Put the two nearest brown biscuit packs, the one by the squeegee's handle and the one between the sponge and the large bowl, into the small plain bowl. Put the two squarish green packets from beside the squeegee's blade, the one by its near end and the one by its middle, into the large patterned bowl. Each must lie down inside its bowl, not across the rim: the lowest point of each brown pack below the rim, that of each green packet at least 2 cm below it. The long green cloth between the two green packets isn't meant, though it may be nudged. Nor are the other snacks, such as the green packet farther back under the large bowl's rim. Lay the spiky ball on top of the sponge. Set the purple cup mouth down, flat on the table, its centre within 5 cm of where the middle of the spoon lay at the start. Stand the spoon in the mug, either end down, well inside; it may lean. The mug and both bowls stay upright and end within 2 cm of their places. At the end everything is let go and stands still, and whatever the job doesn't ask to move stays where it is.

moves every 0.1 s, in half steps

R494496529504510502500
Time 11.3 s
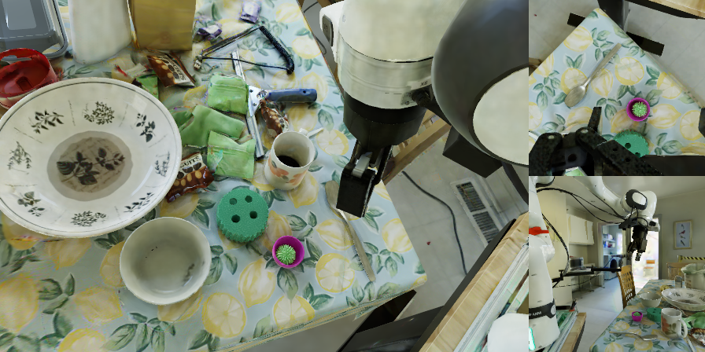C561 R553605302525596486452500412083e638507261

R490490559505522504500
R486486586509532506500
R485488575508526504500
R482490582508528504500
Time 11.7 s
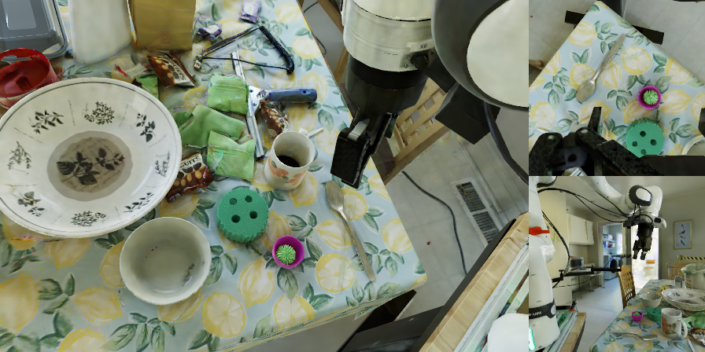C561 R552604311521597485442500419083e637507262

R477494585510530503500
R475494596511534505500
R475494606512538503500
R476496611512540503500
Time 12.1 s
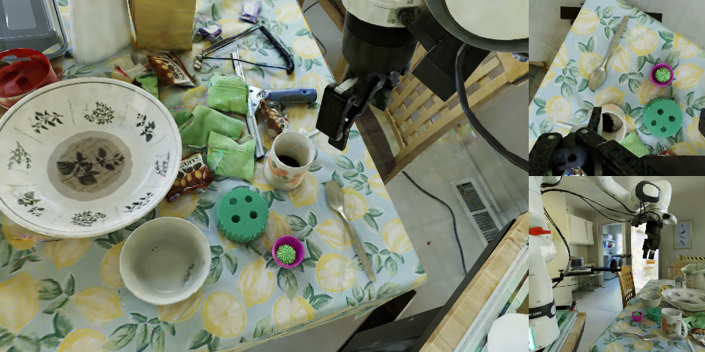C561 R550603323515598486430501429083e634508266

R476496603512538503500
R476498603512538503500
R476498603512538503500
R477498605512538503500
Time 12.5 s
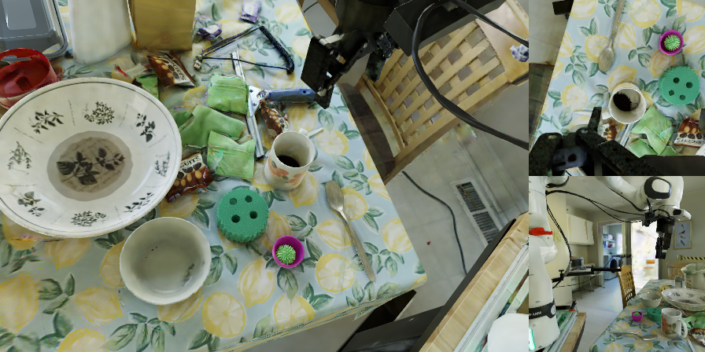C561 R548603336510599488418502443083e631509271

R476502608512540503500
R477508609513542505500
R479510598512538503500
R479528591511534502500
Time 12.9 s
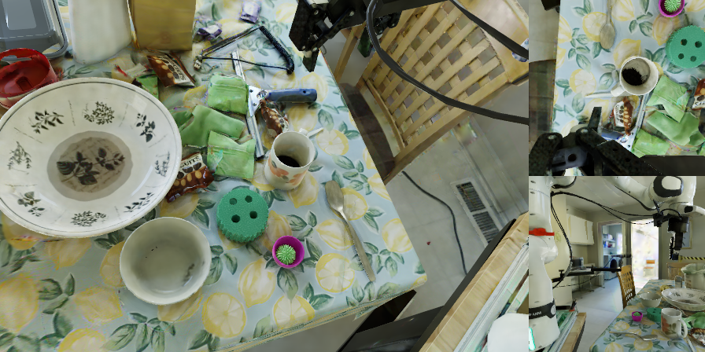C561 R546605350505600492408501460083e627511277

R480542588511532502500
R482542574508526501500
R485558562507520500500
R488570553506516501500
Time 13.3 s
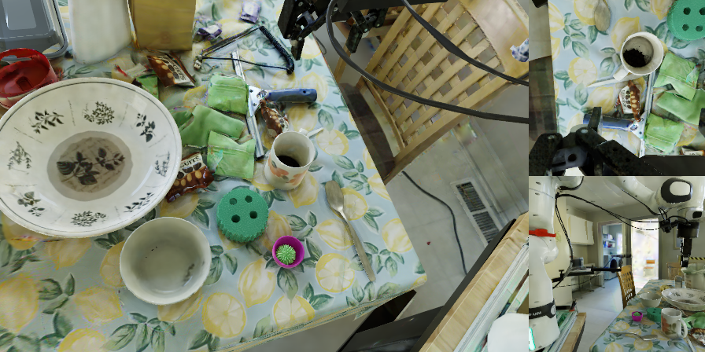C561 R544612359503600494404501471083e623514282

R490582549506514501500
R494562536504510499500
R498568531504510499500
R498572528504510499500
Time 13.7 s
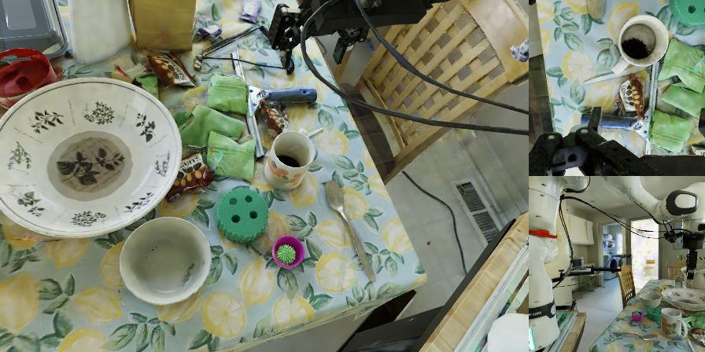C561 R542623363502600495403501475083e619517287

R498582528506510501500
R500572524504508499500
R502578523504510499500
R501580526504510499500
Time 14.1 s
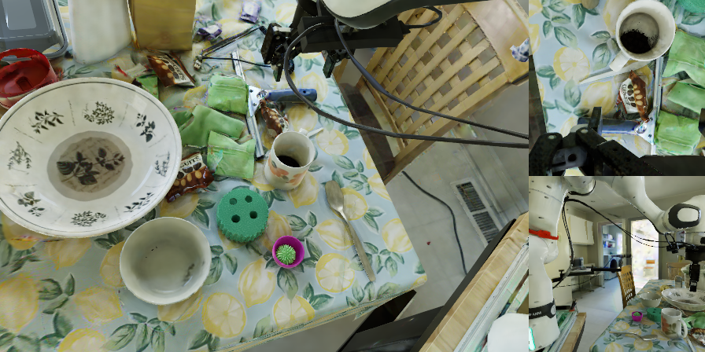C561 R541635366501600496402500478083e616520291

R500588527506510501500
R502574523504510499500
R502578523504510499500
R500580524504510499500
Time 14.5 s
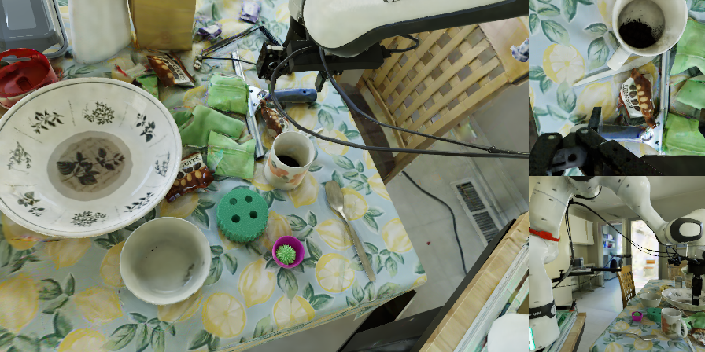C561 R541647368501600497402500482083e612524295

R498584528506510501500
R499572526506508501500
R500566524504508499500
R499556523503508500500
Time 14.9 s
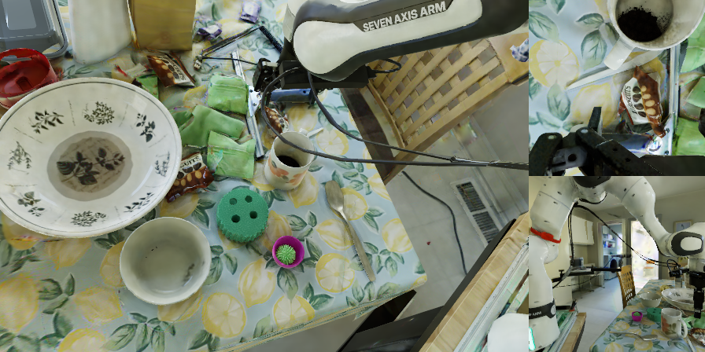C561 R541658370501600498401500485083e609529299

R496548522503508500500
R495540523503508500500
R493534522503506500500
R492526520503506500500
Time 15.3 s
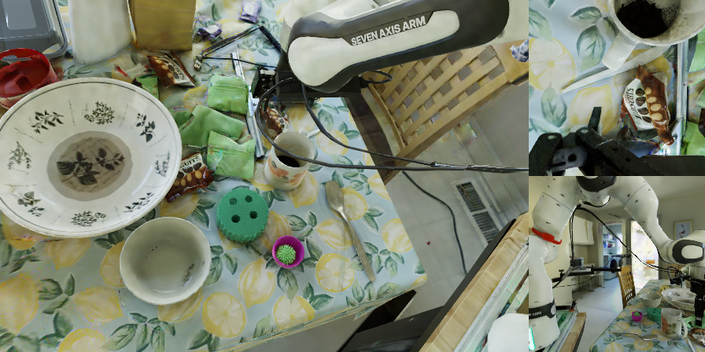C561 R542665372501600498401500487083e607532302

R494522519503506500500
R494520519503506500500
R496518518503506500500
R496520518
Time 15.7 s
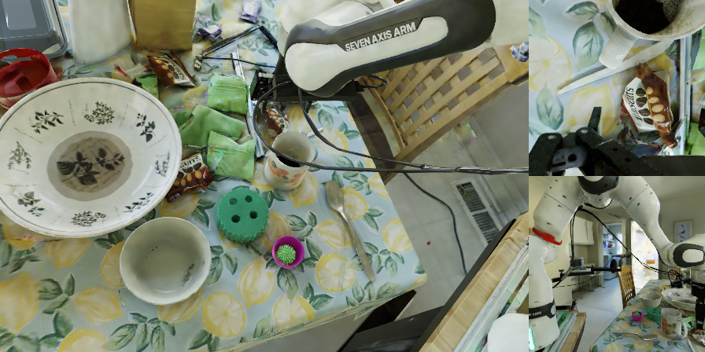C561 R541668373500600499401500488083e606534303

R496516515
R495510513
R495504513
R495500513
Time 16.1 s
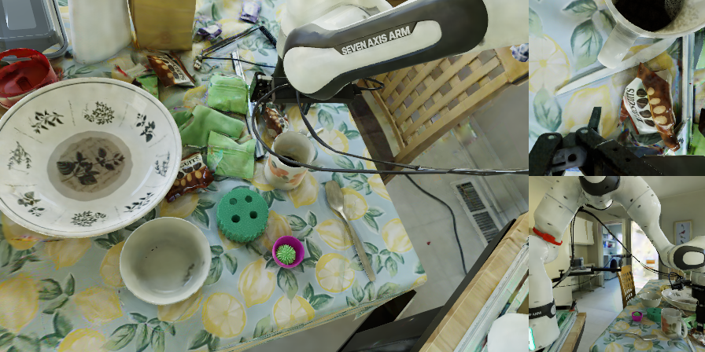C561 R541669373500600499401500488083e605535304

R497500512
R497500510
R499502506
R500502503
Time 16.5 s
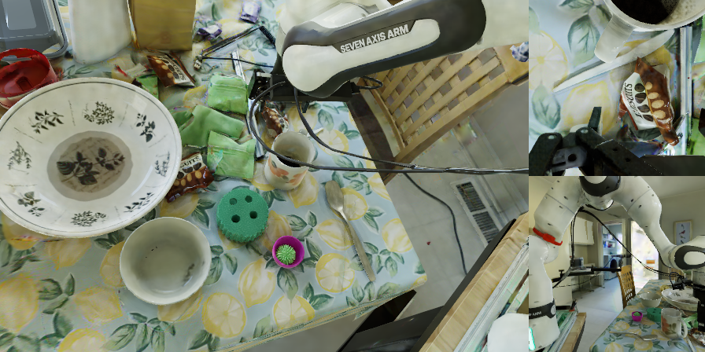C561 R541669374500600499401500490083e605535304

hold
hold
hold
hold
R501504502500498500482
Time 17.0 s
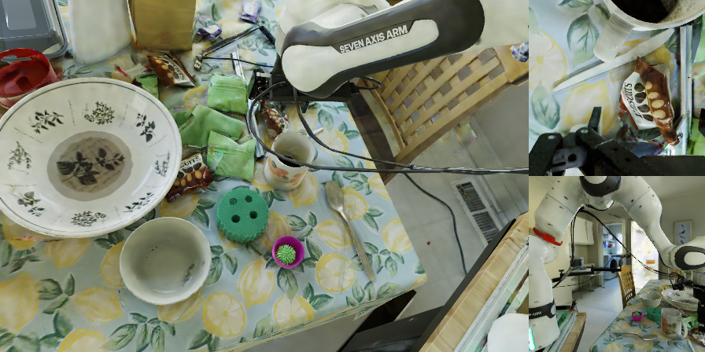C561 R541669374500600499400500490081e605535304

R501510502500498500482
R501514502500498500486
R500518503500498500495
R500520503
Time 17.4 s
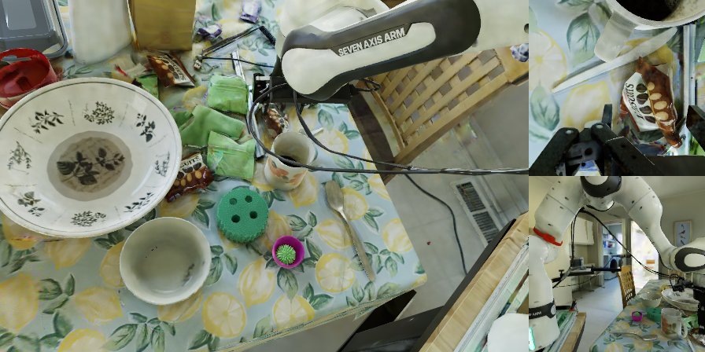C561 R541671375500600500400500490066e604536305

R500518503
R500518503500496500500
R498518501
R498516501
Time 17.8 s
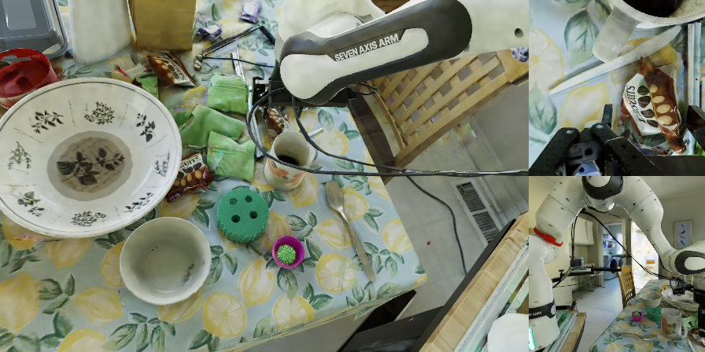C561 R541674375500600500401500490066e603538306

R498516501
R498518501
R498516501
R498518501
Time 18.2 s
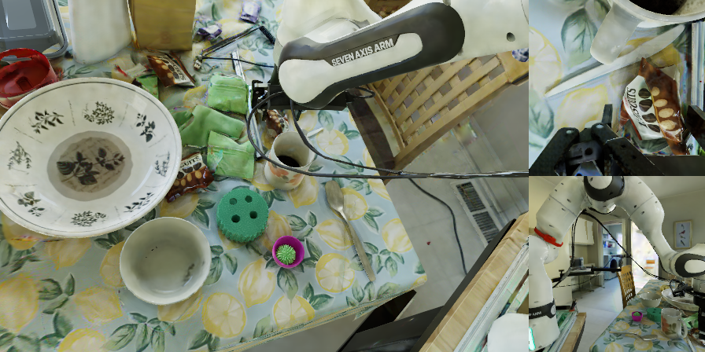C561 R541676375500600500401500490066e603539306

R498518501
R498516501
R500518500
R499518498
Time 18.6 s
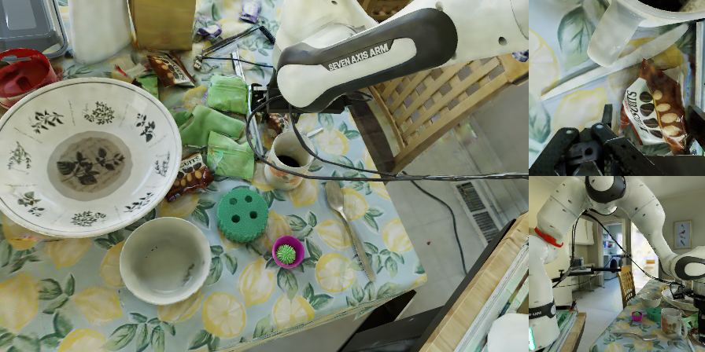C561 R541679375500600500401500490066e602540307

R499516498
R500516497
R502516496
R502514496
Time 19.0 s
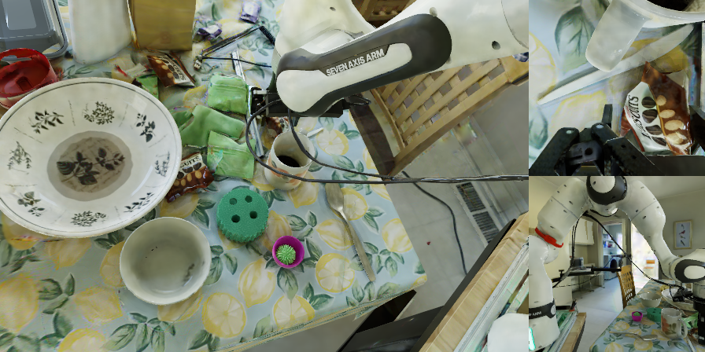C561 R541681375500600500401500490066e601542308

R502510496
R502506496
hold
hold
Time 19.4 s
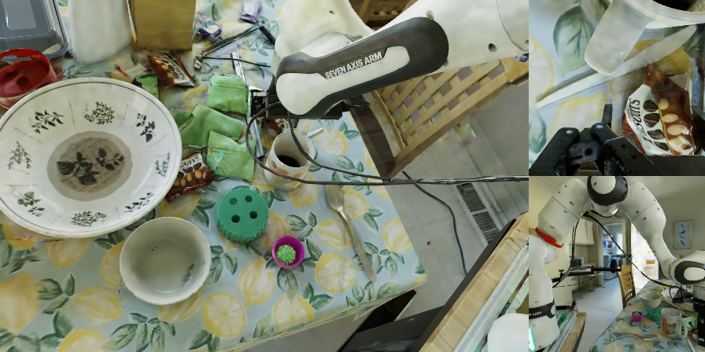C561 R541682375500600500401500490066e601542308

R500498497501496502460
R500498497501496502460
R502500496500496500463
R504500495500498500472
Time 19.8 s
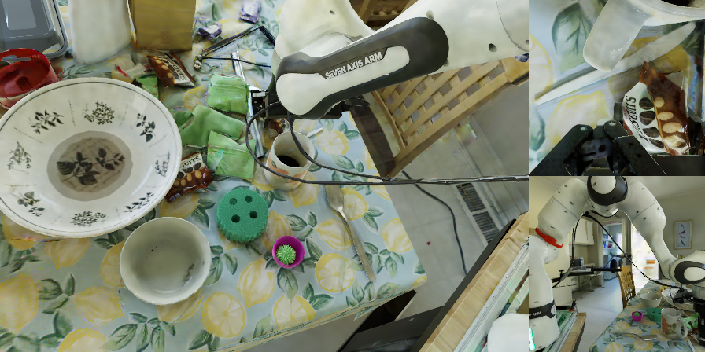C561 R541682375500600501401500490049e601542308

R503500493500498500476
R503500493500498500476
R503500493500498500476
R503500493
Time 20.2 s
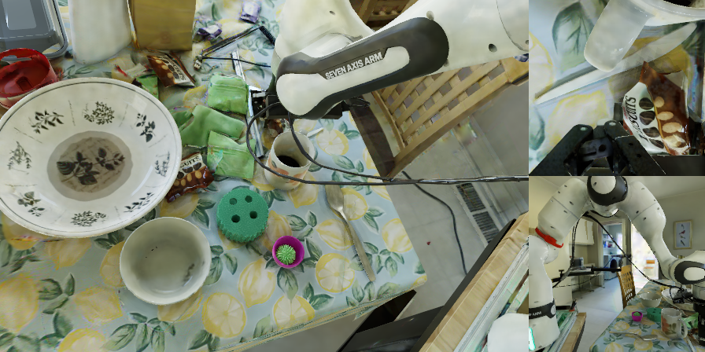C561 R541682375500600501401500489049e601542308

R503500493
R503500493
R504500495
R504500495
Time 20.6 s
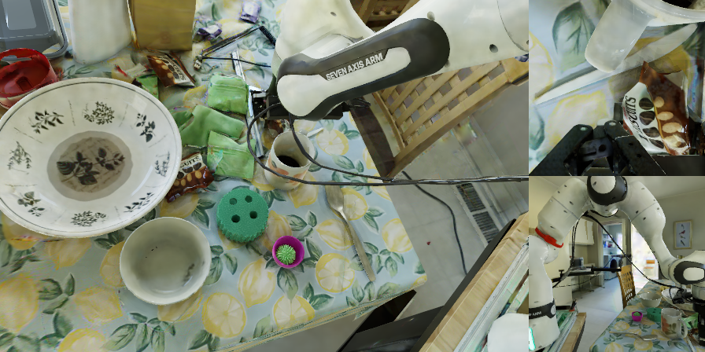C561 R541682375500600501401500488049e601542308

R504500495
R504500495
R502500496
hold
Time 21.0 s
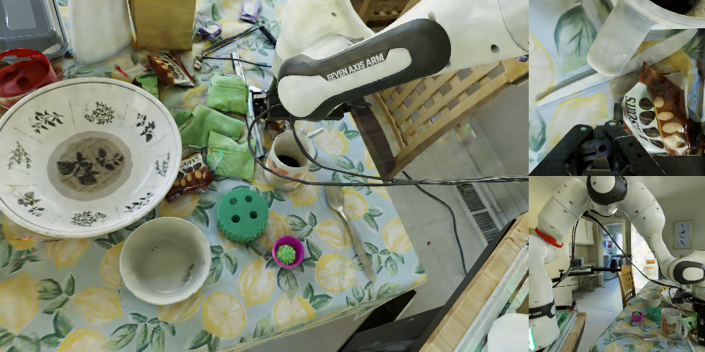C561 R541682374500600501401500488049e601542308

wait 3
R500476500
R500452500
R493412490500496500490
R485376479500492500490
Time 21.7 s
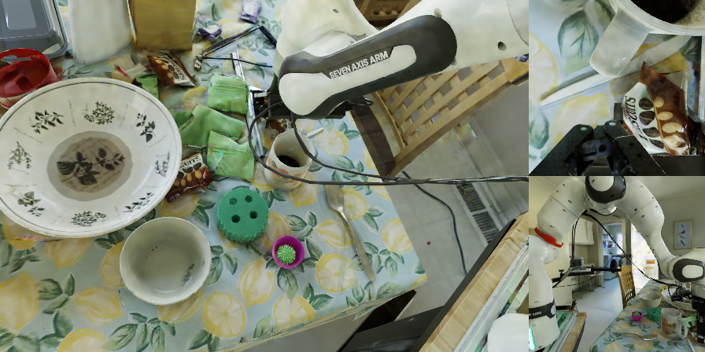C561 R541678373500600501401500488049e602539306

R471350457500484500490
R463340438501476502490
R456350421503472500490
R454364412504468502490
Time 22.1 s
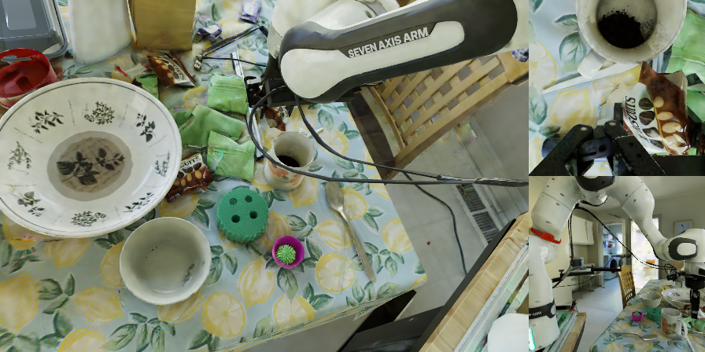C561 R534659365499600501403499477049e607529297

R456396414504468502490
R458424417504466502490
R463444428504466502490
R461462432503466500490
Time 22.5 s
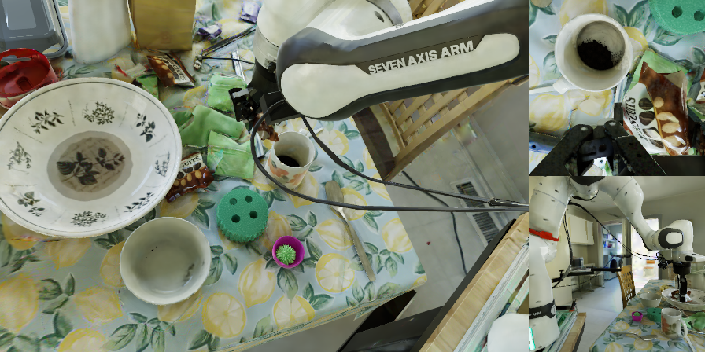C561 R527649351497600502408498461049e609523290

R457472433506466501490
R453476430506466501490
R461478449504474502490
R458478451505474504490
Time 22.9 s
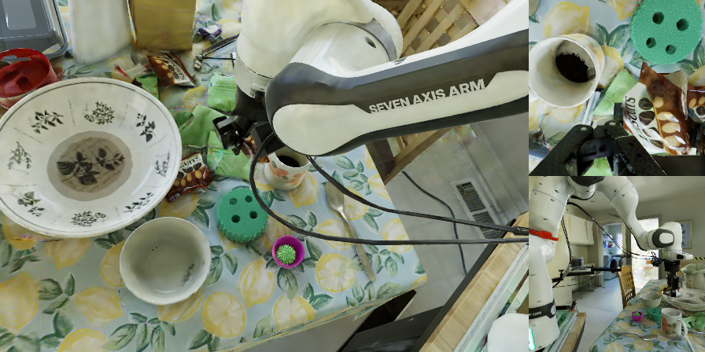C561 R521648338498600502415499447049e609521286

R454480452506472505490
R448480444507470507490
R453480455506476505490
R451480452506474505490
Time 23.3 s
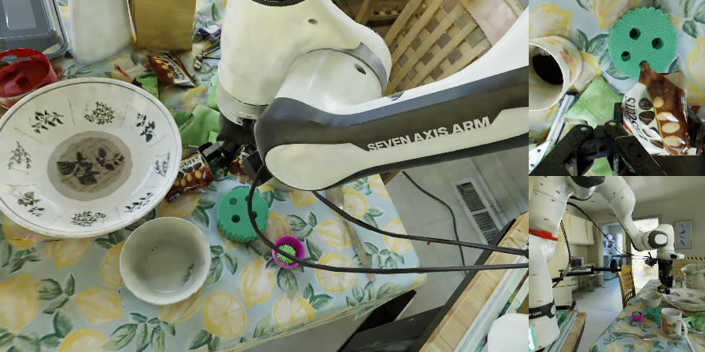C561 R515648329497600503423499437049e608521283

R447480450506472508490
R442482443506468508490
R450484457506474508490
R449490456506474508490
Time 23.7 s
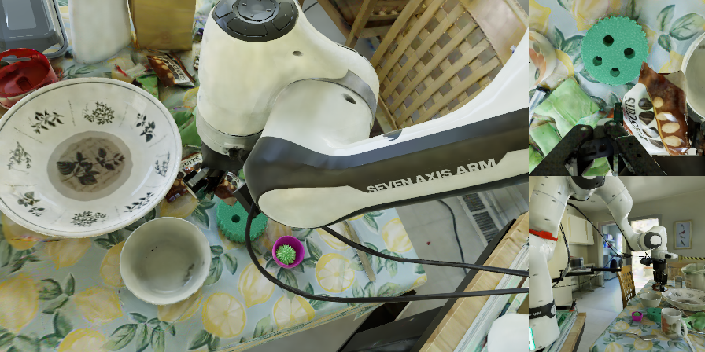C561 R509648318495600503432499427049e606521281

R445498453506472508490
R439504445506470508490
R434520442506470508490
R431534441505470507490
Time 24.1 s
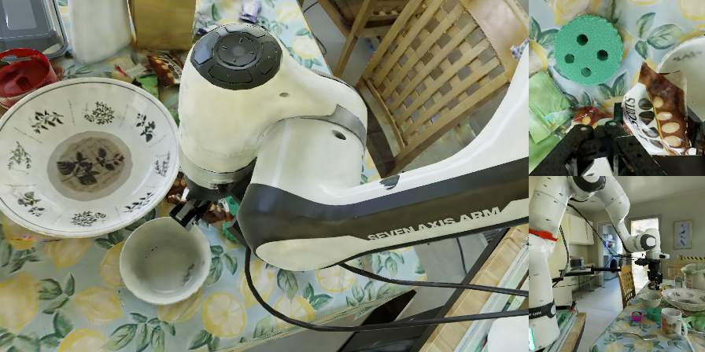C561 R504649308493600504443500418049e604522279

R431544444505472507490
R437536464502480506490
R436544472503480508490
R434550476503480508490
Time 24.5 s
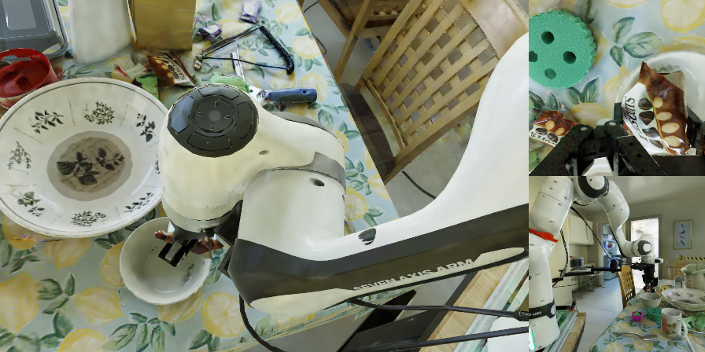C561 R500656299492600504453500412049e599525278

R433556474503480508490
R440562484502486506490
R446560497502492506490
R453554509502496506490
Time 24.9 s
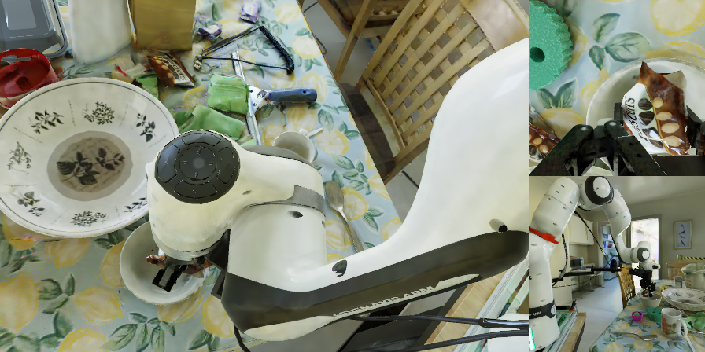C561 R497666294492600504460500408049e594530279

R457544519502498506490
R458534520502500506490
R460526519502502506490
R464522518502502506490
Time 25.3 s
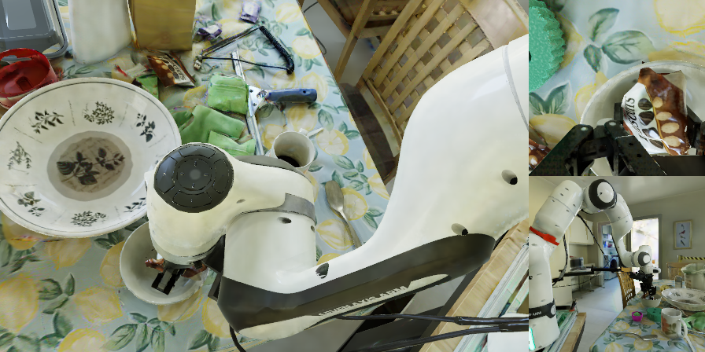C561 R496671294491600503461500408049e591533280

R466520517503502505490
R466518517503502505490
R467520516503502505490
R470518516503502505490
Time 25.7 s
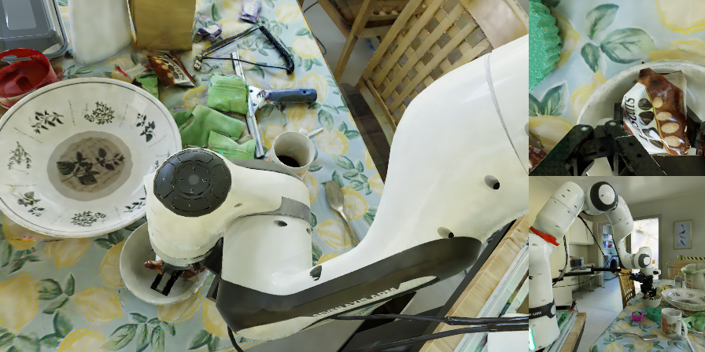C561 R495674294491600504461500408049e590535281

R470514516503502505490
R473510517
R473506517
R473506517502504503490
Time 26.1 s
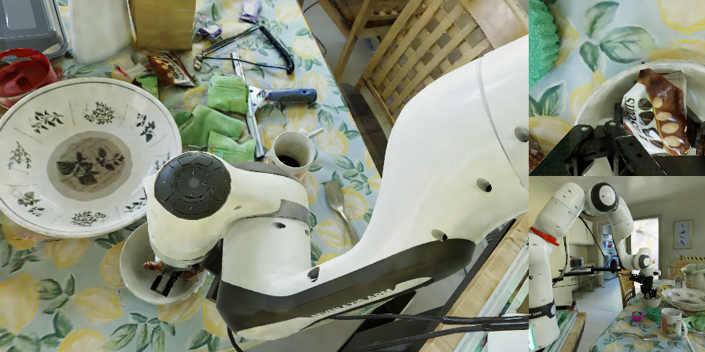C561 R495675294490599504462500407049e589536281

R473504517502504503490
R476504515
R480500510
R485498503
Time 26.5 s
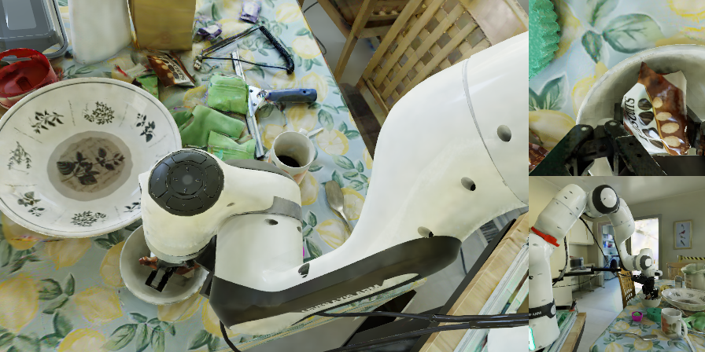C561 R492676296490599505461500408049e587537281

R490496500
R497496500
hold
R504498499
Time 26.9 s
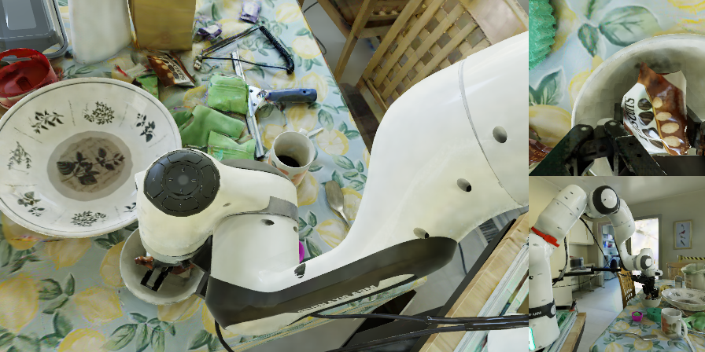C561 R491676296489599505460500408049e587538281

R504498499
R504498499
R504498499
R504498499
R504498499
R504498499
R504498499
R504498499
R504498499
R504498499
R504498499
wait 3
R501496502
R501496502500500500514
R501496502500500500514
R501496502500500500514
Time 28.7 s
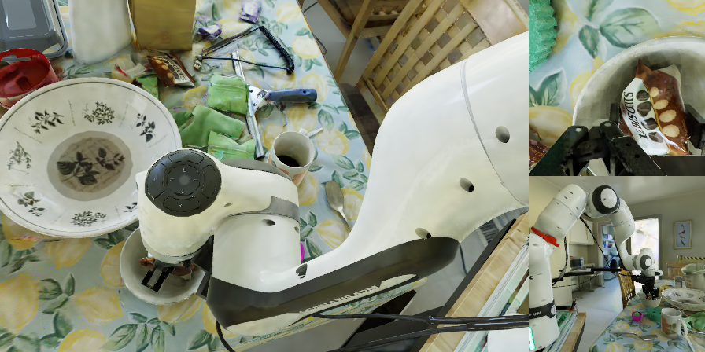C561 R491675296489599505460500408059e587537281

R501496502500500500507
R503474500
R502452499
R510428517500496500521
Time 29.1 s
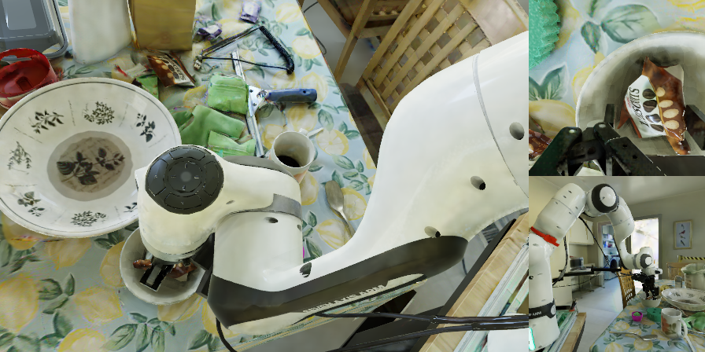C561 R491672296488599506460501408064e589535281

R522410534500494497521
R543424577503484493518
R562446611503476490509
R569472628503472490500
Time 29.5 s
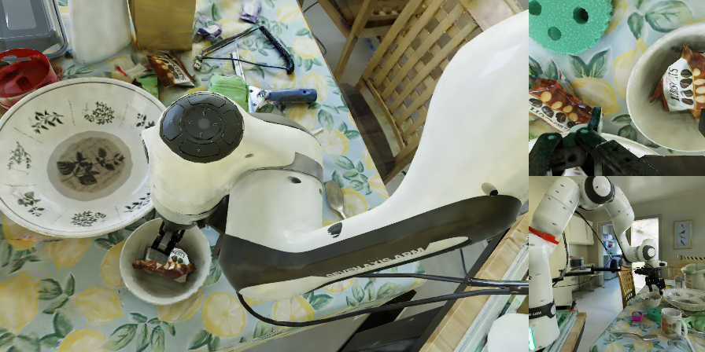C561 R495661309488599509466505406083e596529282

R569492628502470489500
R566504623503468488500
R560506619505466489500
R556512620506464491500
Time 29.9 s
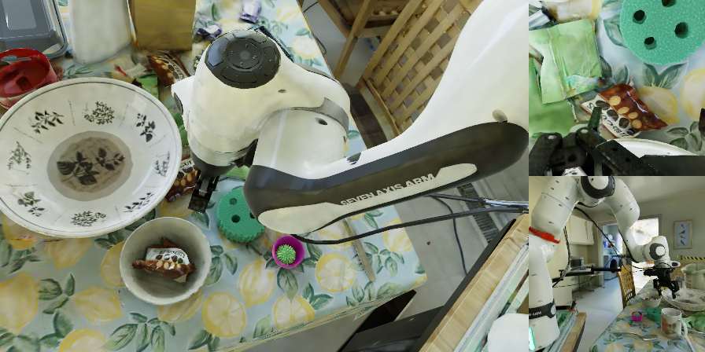C561 R505660330491599511479509403083e600528289

R554518624506464491500
R551544623506466491500
R547568624505468494500
R522566585502476496500
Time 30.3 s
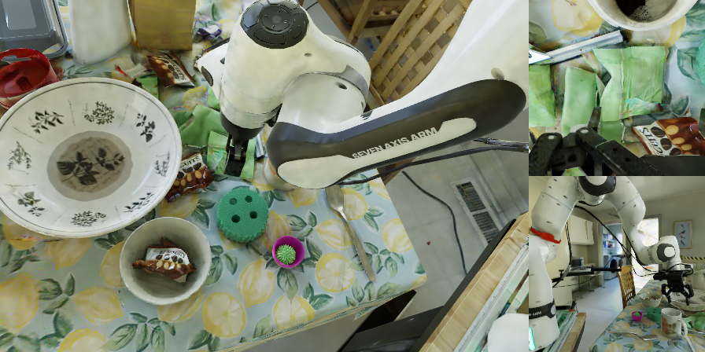C561 R516663348494599514493513401083e603529294

R499554550500484500500
R479534522500490500500
R470518509501492502500
R470512506501492502500
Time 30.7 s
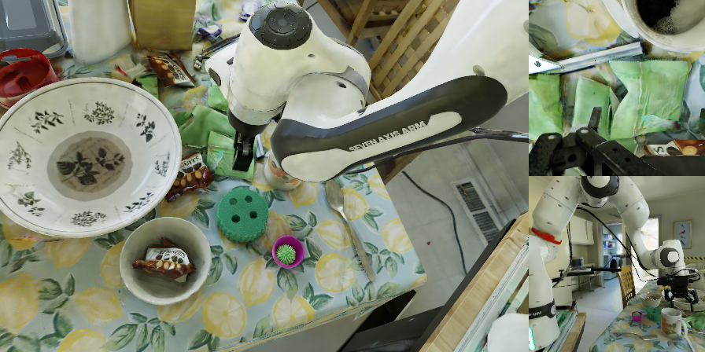C561 R518667351494599514496514401083e602532297

R473512507498494501500
R479514508
R485514506
R492510503
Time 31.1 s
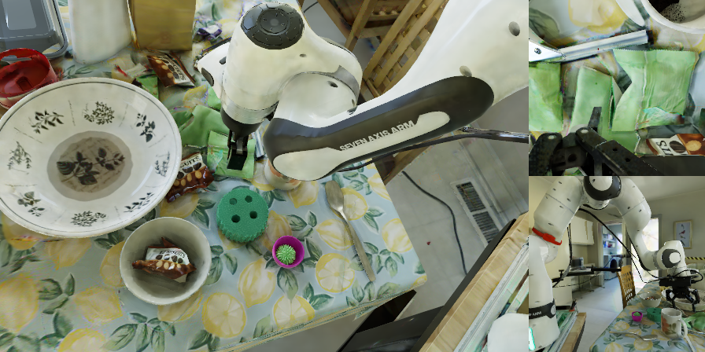C561 R515669353493599514499514401083e601534298

R497504500
hold
R502496496
R504494495
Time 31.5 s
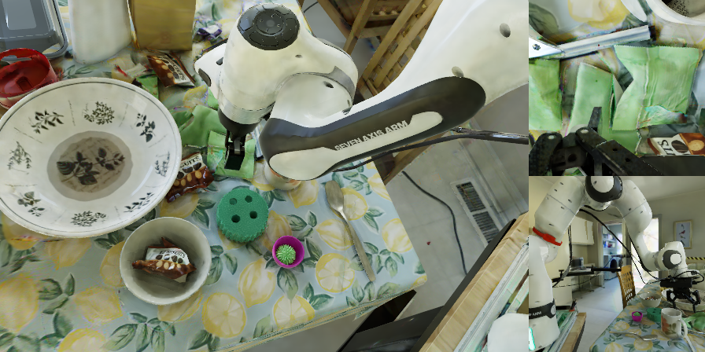C561 R514669353493599514499514401083e600535299

R507496495
R508496497
R508496497
R508496497
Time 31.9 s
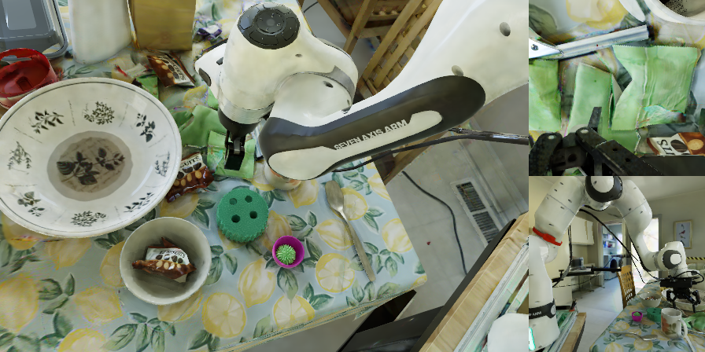C561 R514670353493599513498513401083e600535299

R506496498
R506494498
R503494498
R503494498
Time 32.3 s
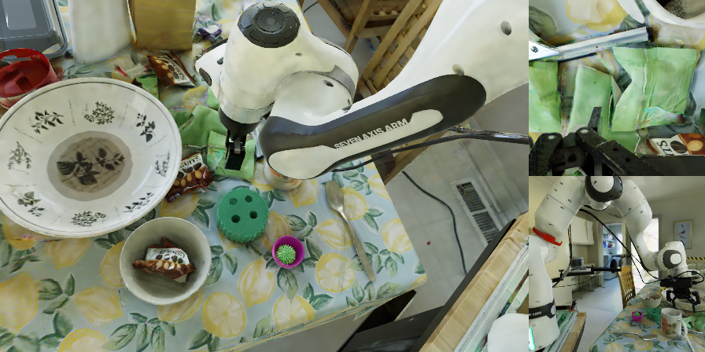C561 R515669353493599513498513401083e600535299

R503496498
R503498498
R503500498
R503500498
R503500498
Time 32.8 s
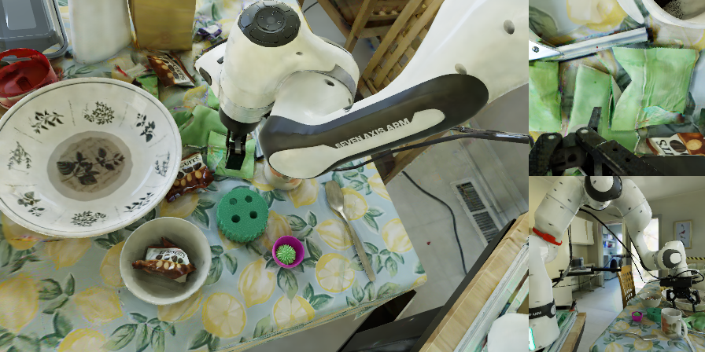C561 R515669352494599513498513401083e601534299

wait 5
R498506504
R497512507
R497514510
R497520512
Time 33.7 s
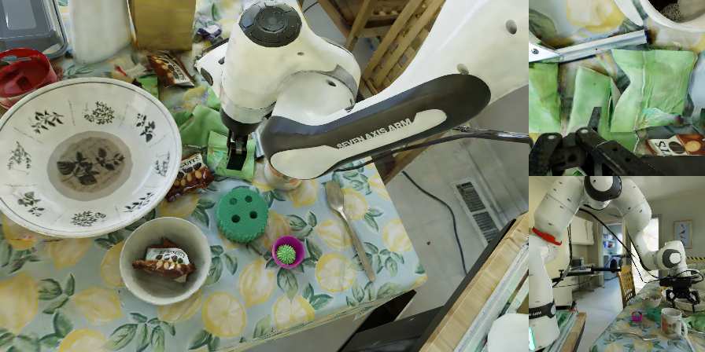C561 R515669352494599513498513401083e601534299

R493524515
R493526515
R490530517
R488534518
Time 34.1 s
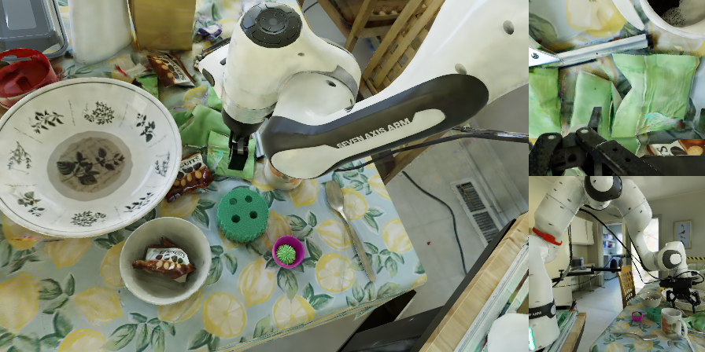C561 R516670353495599512498512401083e601535299

R484532519
R482534520
R478534521
R478534521
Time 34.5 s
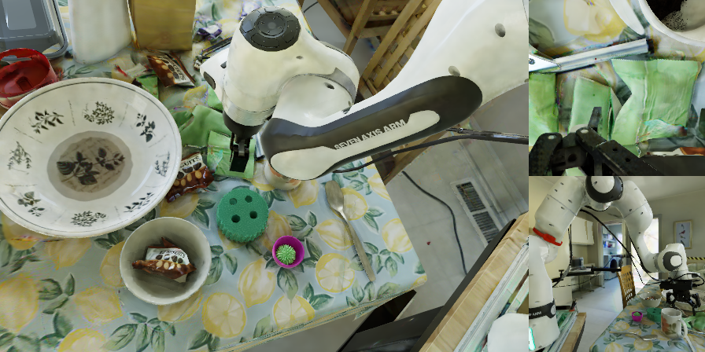C561 R517672353495599512498512401083e600536300

R478536521
R477538519
R477536519503500505500
R477536519505500504500
